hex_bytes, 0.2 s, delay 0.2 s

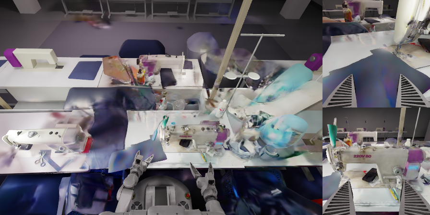R 283 1075 429, -2 37 93, 100 2 1, 119. L -91 1237 571, 23 50 84, 97 0 -26, 104. Camera 1279, 2 76 65, 100 -2 0

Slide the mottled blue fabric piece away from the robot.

8008008008008008000237DA803822800800800222
